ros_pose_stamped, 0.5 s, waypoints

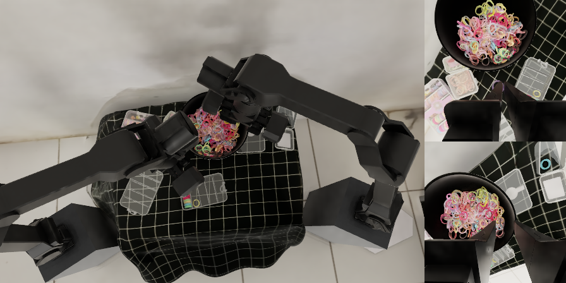R 233 -85 113, 1 1 -100, -51 -86 -1, 25. L 171 67 103, 18 -30 -94, -85 -52 0, 2. Camera -2 6 829, 27 -2 -96, -9 -100 0
right_pose: {position: {x: 0.2327, y: -0.0848, z: 0.1132}, orientation: {x: -0.964, y: 0.267, z: -0.004, w: 0.004}}
right_gripper: {position: 0.0251}
left_pose: {position: {x: 0.1706, y: 0.0667, z: 0.1026}, orientation: {x: 0.857, y: -0.483, z: 0.156, w: 0.087}}
left_gripper: {position: 0.0017}

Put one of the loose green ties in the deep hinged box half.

right_pose: {position: {x: 0.2153, y: -0.0194, z: 0.0874}, orientation: {x: -0.954, y: 0.299, z: -0.003, w: 0.013}}
right_gripper: {position: 0.0249}
left_pose: {position: {x: 0.1556, y: 0.1205, z: 0.0716}, orientation: {x: 0.924, y: -0.340, z: 0.166, w: 0.057}}
left_gripper: {position: 0.0000}
